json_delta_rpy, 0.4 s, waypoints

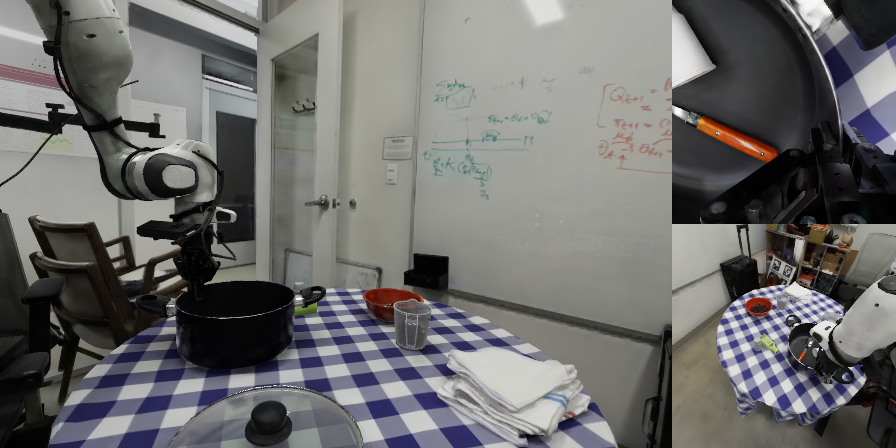R 454 252 93, -1 0 -100, -58 81 1, 4. Camera 360 -541 338, 50 86 -10, 87 -50 3

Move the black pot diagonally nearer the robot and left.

{"arm": {"position": {"x": -1.5, "y": 0.3, "z": -1.5}, "rotation": {"roll": -0.4, "pitch": -0.4, "yaw": -1.6}, "grip": 0.00}}
